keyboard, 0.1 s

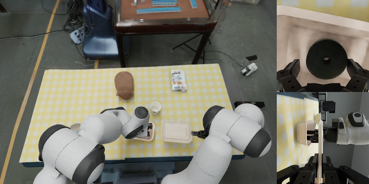R 321 1015 237, -99 7 13, -7 -100 2, 6. L 4 1119 291, -1 100 0, -100 -1 -4, 76. Camera 1147, -1 89 45, 100 1 0

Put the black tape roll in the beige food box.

R> x6 L> a4 r21 q1
